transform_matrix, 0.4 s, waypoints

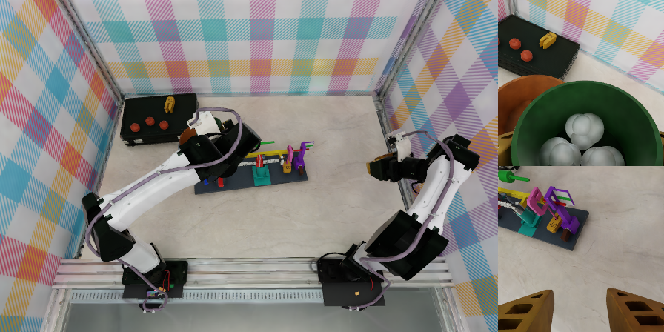R 256 -355 241, 54 54 -64, 51 -82 -25, 36. L 315 108 315, 84 26 -47, 41 -88 25, 75. Camera -163 1 960, 50 1 -87, -1 -100 -1
right matrix: 0.665 0.512 0.543 0.256 0.192 -0.820 0.539 -0.355 0.722 -0.255 -0.644 0.241; gripper: 0.036
left matrix: 0.347 0.415 0.841 0.315 0.405 -0.875 0.264 0.108 0.846 0.249 -0.472 0.315; gripper: 0.075

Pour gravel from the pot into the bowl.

right matrix: 0.666 0.507 0.546 0.256 0.189 -0.824 0.534 -0.354 0.721 -0.253 -0.645 0.241
left matrix: 0.376 0.425 0.823 0.316 0.481 -0.849 0.219 0.110 0.792 0.314 -0.523 0.315; gripper: 0.035
